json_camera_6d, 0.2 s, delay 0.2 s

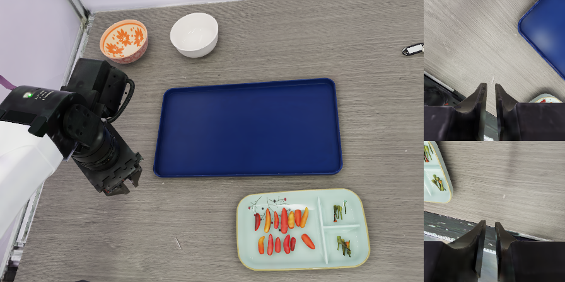R 344 125 545, -7 28 96, 99 13 3, 13. L -142 68 649, -3 27 96, 77 -61 19, 13. Camera 704, -20 -45 -87
{"right": {"position": [0.344, 0.125, 0.545], "rotation": [0.121, -0.950, 0.288, 0.990, 0.135, 0.030], "gripper": 0.013}, "left": {"position": [-0.142, 0.068, 0.649], "rotation": [-0.636, -0.748, 0.190, 0.771, -0.607, 0.191], "gripper": 0.013}}

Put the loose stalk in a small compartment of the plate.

{"right": {"position": [0.344, 0.125, 0.545], "rotation": [0.121, -0.950, 0.288, 0.990, 0.135, 0.029], "gripper": 0.013}, "left": {"position": [-0.139, 0.060, 0.655], "rotation": [-0.651, -0.736, 0.187, 0.759, -0.629, 0.168], "gripper": 0.013}}
